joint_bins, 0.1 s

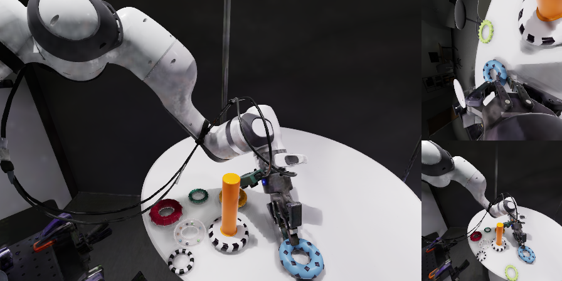R joints 5 58 -30 -85 -20 126 29, 588 -349 25, -33 -60 -73, 34 64 -68, 29. Camera 193 -486 503, 60 64 -48, 73 -68 0

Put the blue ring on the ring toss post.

133 118 126 124 127 122 126 0
